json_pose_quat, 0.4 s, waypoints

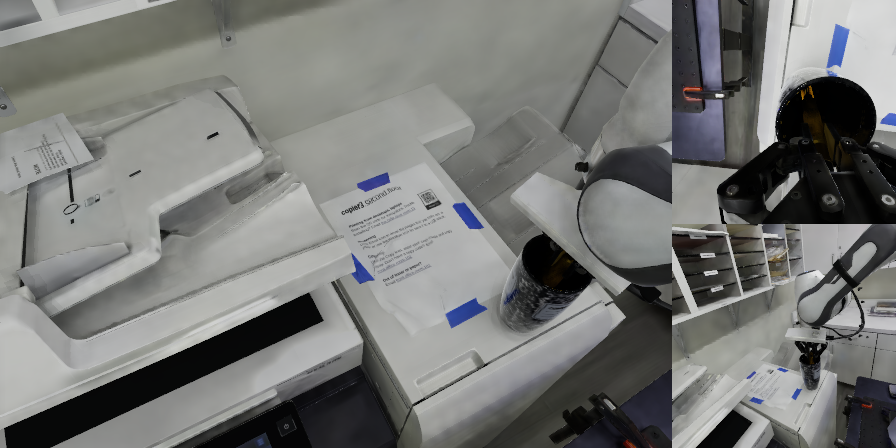R 360 -89 127, 1 -2 -100, 100 7 1, 20. Camera 235 333 692, 48 -30 -82, -53 -85 0
{"arm": {"position": [0.360, -0.089, 0.127], "rotation": [0.008, 0.683, 0.730, -0.004], "gripper": 0.020}}

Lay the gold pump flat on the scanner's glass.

{"arm": {"position": [0.362, -0.090, 0.142], "rotation": [0.007, 0.683, 0.730, -0.007], "gripper": 0.000}}
